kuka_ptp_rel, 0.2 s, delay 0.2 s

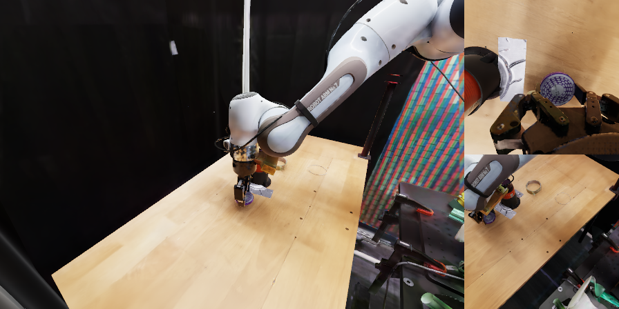R joints 4 48 21 -91 -19 135 10, 635 255 26, -4 2 -100, -35 94 4, 64. Camera 356 660 477, 55 -67 -50, -78 -63 -1

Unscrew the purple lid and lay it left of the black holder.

PTP_REL {A1 0.14, A2 0.55, A3 -0.20, A4 0.21, A5 -0.06, A6 0.42, A7 0.00}
GRIP(24.1)
